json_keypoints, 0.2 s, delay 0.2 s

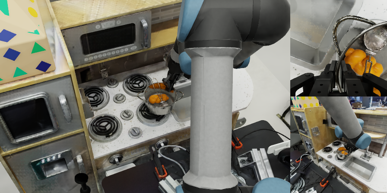R 645 -51 161, 6 20 -98, -51 85 14, 6. Camera -173 359 1121, 62 -23 -75, -35 -94 0
{"arm": {"points": [638.4, -74.5, 278.2, 651.8, -62.2, 158.9, 638.4, -39.6, 162.6]}}

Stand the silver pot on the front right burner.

{"arm": {"points": [634.8, -45.7, 278.8, 647.0, -30.8, 159.9, 636.9, -13.8, 162.7]}}
